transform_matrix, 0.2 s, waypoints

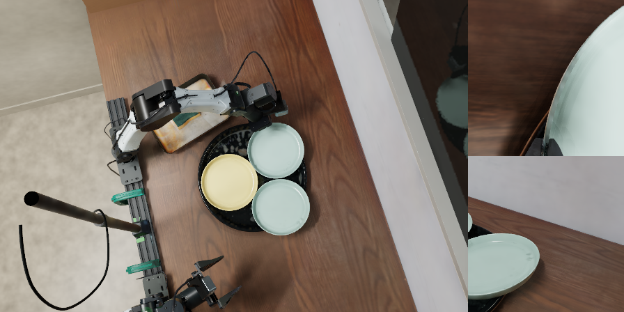R 236 -198 194, 96 29 -4, 29 -94 19, 91. L 480 225 52, 46 -24 -86, -3 -97 25, 2. Camera 266 -142 1458, 5 20 -98, 97 -26 0
right matrix: -0.021 0.293 0.956 0.236 0.193 -0.937 0.291 -0.198 0.981 0.191 -0.037 0.194; gripper: 0.091
left matrix: 0.887 -0.026 0.461 0.480 0.095 -0.967 -0.237 0.225 0.452 0.254 -0.855 0.052; gripper: 0.002

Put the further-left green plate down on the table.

right matrix: -0.022 0.293 0.956 0.236 0.193 -0.937 0.291 -0.198 0.981 0.191 -0.036 0.194
left matrix: 0.864 -0.046 0.501 0.487 0.090 -0.966 -0.244 0.227 0.495 0.255 -0.830 0.110; gripper: 0.000
